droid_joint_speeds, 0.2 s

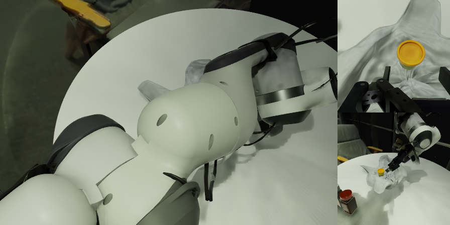R joints -8 66 -5 -57 41 94 46, 685 36 83, -24 67 -71, 94 34 -1, 69. Camera 249 -186 873, 40 33 -85, 63 -78 0

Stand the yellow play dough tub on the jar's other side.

[0.05, 0.05, 0.04, -0.12, 0.02, 0.17, -0.04, 0.19]
